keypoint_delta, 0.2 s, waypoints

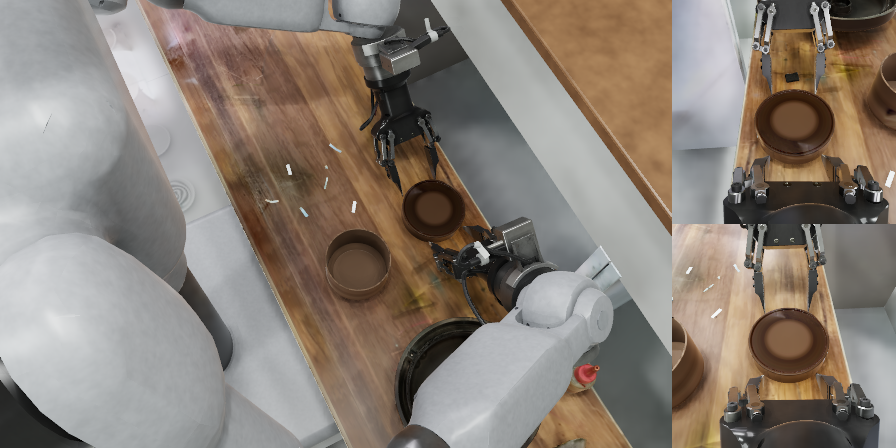R 175 974 373, -29 75 59, 90 1 43, 58. L 129 971 467, 30 75 -59, -90 0 -45, 58. Camera 995, 0 93 38, 100 0 0

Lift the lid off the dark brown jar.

R503499496504500502496499498 L499498503503500501496500496
